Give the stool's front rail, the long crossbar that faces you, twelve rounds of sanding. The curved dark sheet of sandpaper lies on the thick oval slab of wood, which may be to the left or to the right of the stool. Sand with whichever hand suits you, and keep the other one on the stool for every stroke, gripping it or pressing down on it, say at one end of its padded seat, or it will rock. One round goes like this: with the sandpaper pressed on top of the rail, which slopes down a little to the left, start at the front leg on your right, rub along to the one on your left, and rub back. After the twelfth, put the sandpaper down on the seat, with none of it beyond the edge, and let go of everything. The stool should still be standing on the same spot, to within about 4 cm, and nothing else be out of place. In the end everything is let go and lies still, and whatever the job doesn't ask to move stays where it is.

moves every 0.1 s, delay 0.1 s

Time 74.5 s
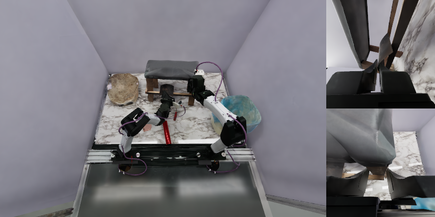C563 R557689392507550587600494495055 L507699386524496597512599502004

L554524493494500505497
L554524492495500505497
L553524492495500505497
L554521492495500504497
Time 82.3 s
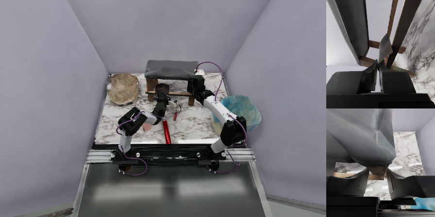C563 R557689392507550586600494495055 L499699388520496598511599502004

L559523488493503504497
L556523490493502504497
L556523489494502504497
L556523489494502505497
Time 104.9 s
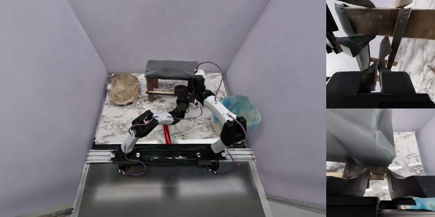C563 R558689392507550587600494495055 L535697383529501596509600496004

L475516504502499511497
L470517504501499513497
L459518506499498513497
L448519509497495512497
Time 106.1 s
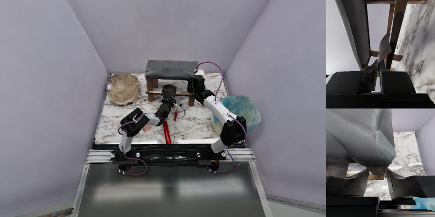C563 R558689392507550586600494495055 L508699385535496594507600501004

L440516510495493508497
L443514509495494508497
L471518506495494505497
L502522502495495502497
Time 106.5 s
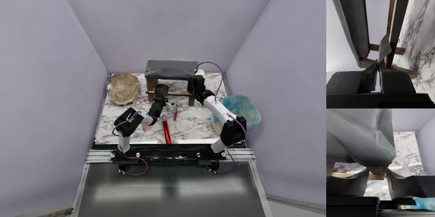C563 R558689392507550586600494495055 L494700387533497594506600501004

L524525499495495499497
L536524498495495500497
L547523496495498502497
L554522493494501503497
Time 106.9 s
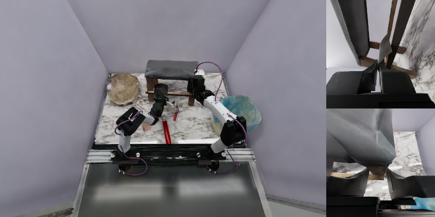C563 R558689392507550586600494495055 L495700388527495596509600503004

L559522490493503504497
L560522490493503504497
L558522490493503504497
L558522491493502504497
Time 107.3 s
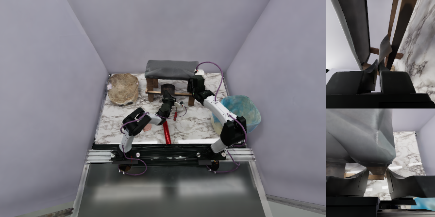C563 R558689392507550586600494495055 L508699387526495596510599503004

L558522490493502505497
L558522489493502504497
L559519488494503504497
L556517488494503503497
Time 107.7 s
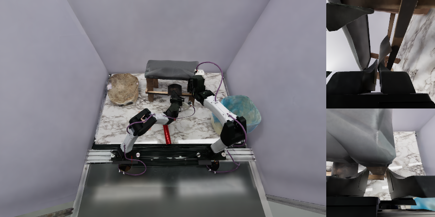C563 R558689392507550586600494495055 L524698386525496597509600502004

L552515488494503503497
L542515489495502503497
L515502493495502502497
L490489497496501501497
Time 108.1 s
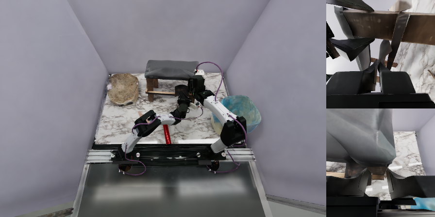C563 R558689392507550586600494495055 L537698384527497596509600500004

L488489498496501502497
L489490498497501501498
L495490500
L497492501
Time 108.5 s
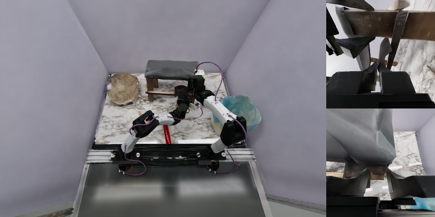C563 R558689392507550586600494495055 L536697382529501596507600496004

L496491501
L496490501
L496491501
L497491501
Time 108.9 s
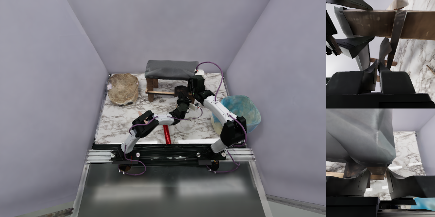C563 R558689392507550586600494495055 L535697382529502596507600496004

L499493501
L500496500
hold
hold
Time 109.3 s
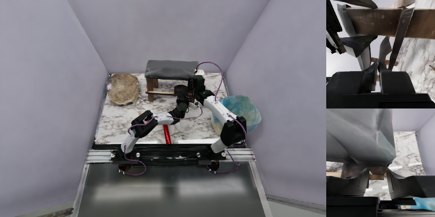C563 R558689392507550586600494495055 L535696383529502596507600496004

hold
R500500500500500500520 L486498501
R500500500500500500520 L471497501501502500498
R500499501500500500518 L470497501
R502496501 L466489499502502498498
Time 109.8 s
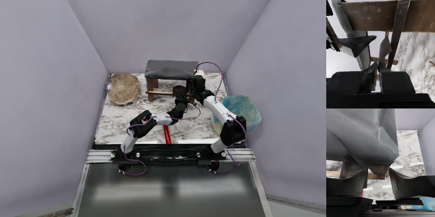C563 R557691392506552586600495496073 L530697382529504595505600494004

R503493502 L468484495503503497498
R503492502 L464486488503504498498
R503492502 L475487491503503497498
R503491494502500499500 L478483487503502497498
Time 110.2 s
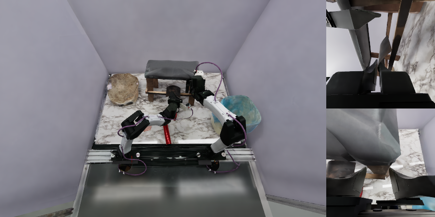C563 R557691392506552585600495496074 L518695381531504595505600494004

R502490487502498499500 L482481480503502498498
R502489480502497499500 L477483471
R504486471503494499505 L479473471
R505482467503491499505 L484466473
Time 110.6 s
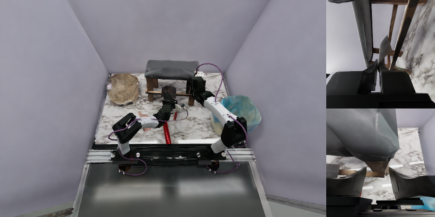C563 R558692389506553585600495496074 L509689375531502595508600496004

R505483464503489499500 L489465474
R506484467502486500500 L493468482498501504498
R507488468501484499500 L497471490497500507498
R510492470500483499500 L500472498496499509498
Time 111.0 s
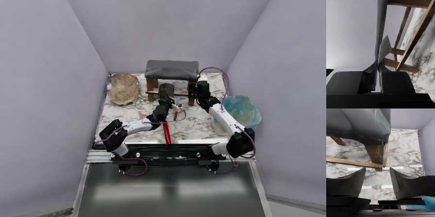C563 R559687379498550587600496505078 L504673368533496594513599500004

R508495479499486498500 L504481502497499508498
R507496481499485498500 L506478510498499507498
R507496483499483498500 L506476517498499507498
R511497480499482498500 L507469524498499507498
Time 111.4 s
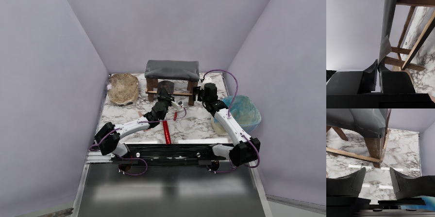C563 R563685373489550586599496515078 L504664368533499594510599498004

R511496480500483499505 L508472535499499506498
R507495483501483499505 L511486542498500507498
R503496485500483499500 L516502548496501509498
R499499489499486499500 L517515537495502510498
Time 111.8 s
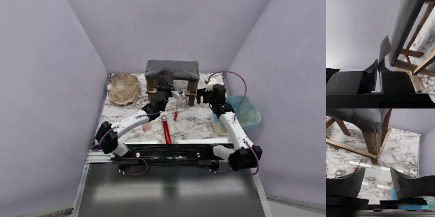C563 R569684369480550584597495526083 L503650377530496595513599501004

R496500492499490499500 L518517537496503509498
R494498494501492500500 L517514539498503506498
R495496496501494500500 L518509548499503505498
R496496496502495500500 L514510540499502505498
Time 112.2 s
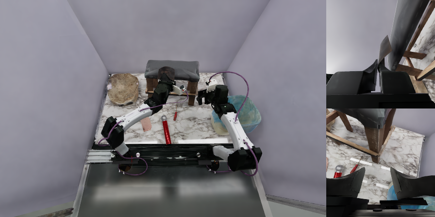C563 R569685367475552582595496532083 L505651386531500595509600497004

R498496497502496500500 L514514539498502505498
R499496497 L515514536499502505498
R500498498 L516513539499502504498
L514515537499501504498
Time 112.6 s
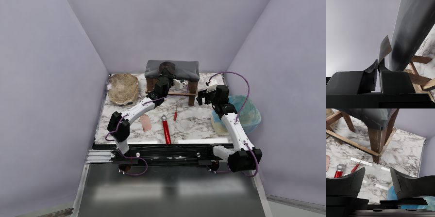C563 R568683367472550582593495536083 L507651398532500595509600497004

R500503500 L511517529498501505498
R500502501 L512516523499502504498
L512515520499502504498
L511514520500501504498
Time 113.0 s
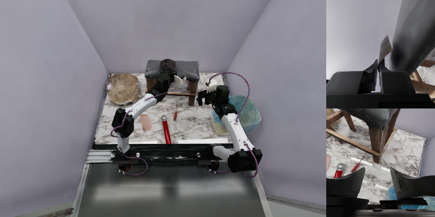C563 R568683366471550581593495536083 L508653406532501595508600497004

L510515520499501504498
L509516519499501504498
L509516518499501504498
L508515518499500503498
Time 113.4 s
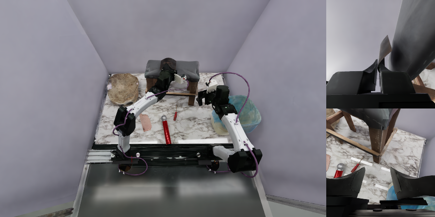C563 R568683366471550581593495536083 L509654409532501595508600497004

L509515517499500504498
L508515514499500504498
L508515511499500504498
L507514509499501504498
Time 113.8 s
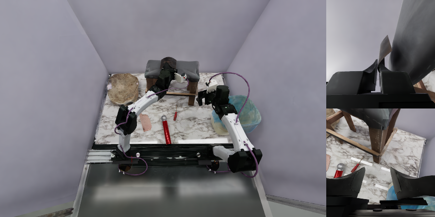C563 R568684366471550581593495536083 L509654411532501595508600497004

L507514509499500503498
L507514509499500503498
L507514509499500503498
L506513508499500503498
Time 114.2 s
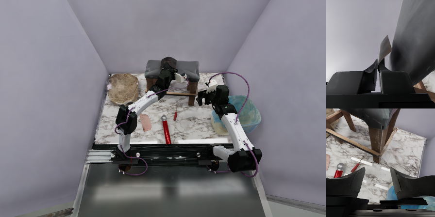C563 R568684366471551581593495536083 L510655412533501595508600497004

L503509505
L501502502
L499495500
L499494499
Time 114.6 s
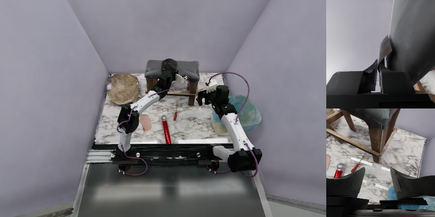C563 R568684366471551581593495536083 L511659414532503595504600495004

L500495499
L500497499
L500497499
L500497499
L500497499
L500497499
L500497499
L500503499501500500498
L499508499502501501498
L499508499502501501514
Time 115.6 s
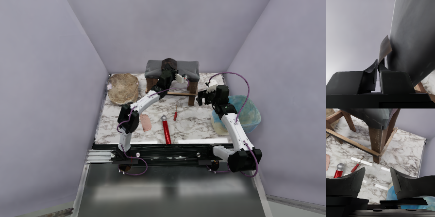C563 R568684366471550581593495536083 L511658414532502595505600496004

L499510499501500501508
L499510499499500501506
L499508500
L499509499
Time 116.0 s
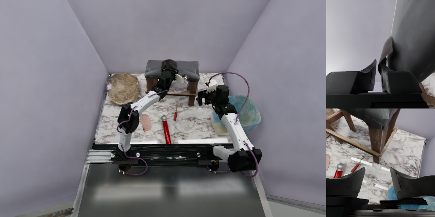C563 R568684366471550581593495536083 L511658414533500594505600498012

L498509500
L498509500
L499507499499500501511
L499502499500500501511
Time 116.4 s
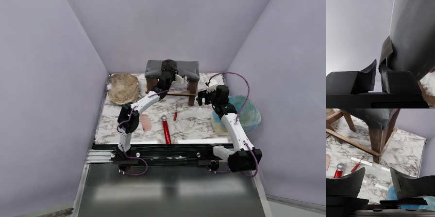C563 R568684366471550581593495536083 L511659414533501594505600497011

L495497488500500500509
L491494477
L488492466
L486489461
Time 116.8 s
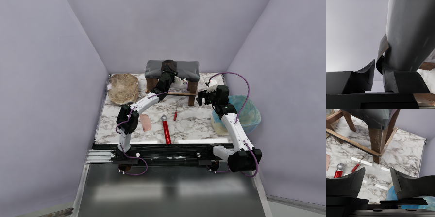C563 R568684366471550581593495536083 L509662411533503594503600496021

L487486458501499498517
L487483454502499498517
L484482453503499497530
L481482456503498497518
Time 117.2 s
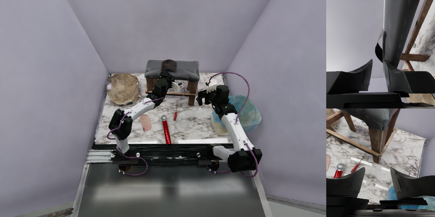C563 R568684367471550581593495536083 L505663399534506594501600494040

L485483468503498497513
L487486474503498497519
L489491477502498498518
L489497477501498499514
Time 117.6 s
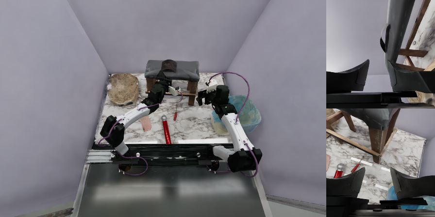C563 R568684367471550581593495536083 L500659390535503594503600496066

L491494478
L493491483
L494491486501498499511
L495493488501498499511
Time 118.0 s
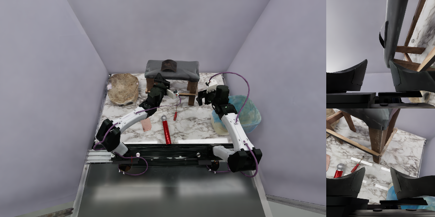C563 R568684367471550581593495536083 L497660385534503594503600496073

L494496488500498499508
L495497487
L495497487
L496496488
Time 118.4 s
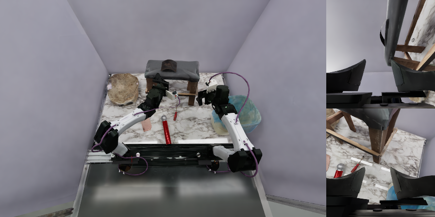C563 R568684367471550581593495536083 L496659382534502594503600496083

L497497490
L498498493
L499499495
L499499495
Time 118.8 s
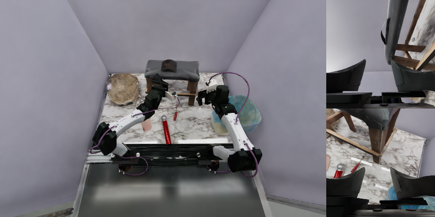C563 R568684367471550581593495536083 L495658380534502594504600497083

L500499495
L500499495
L500499496
L499500498
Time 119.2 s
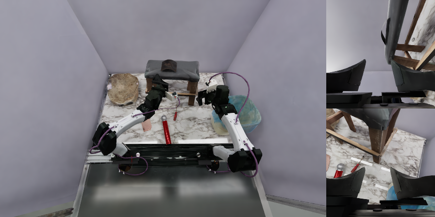C563 R568684367471550581593495536083 L495658380534501594504600497083

L498502500
L499503500
L500503500
hold
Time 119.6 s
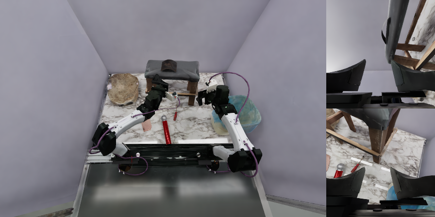C563 R568684367471550581593495536083 L494658379533502595504600497083

hold
hold
hold
hold
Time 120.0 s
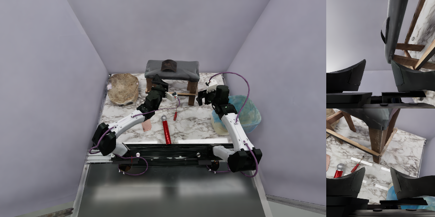C563 R568684367471550581593495536083 L494658379532502595504600497083

hold
hold
hold
hold
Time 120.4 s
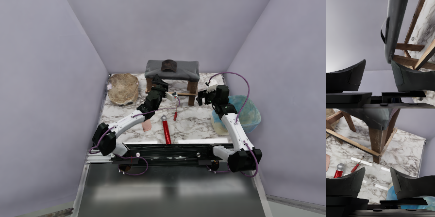C563 R568684367471550581593495536083 L494658379532502595504600496083

hold
hold
hold
hold
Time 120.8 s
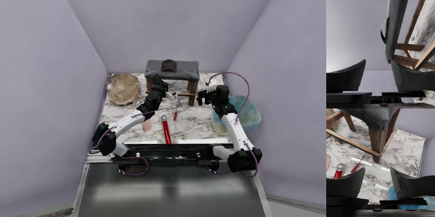C563 R568684367471550581593495536083 L494658379532502595504600496083

hold
hold
hold
hold
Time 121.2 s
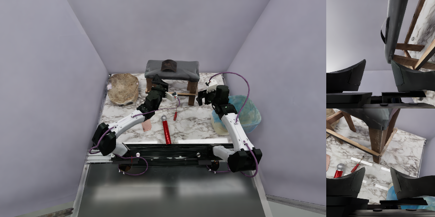C563 R568684367471550581593495536083 L494658379532502595504600496083

done
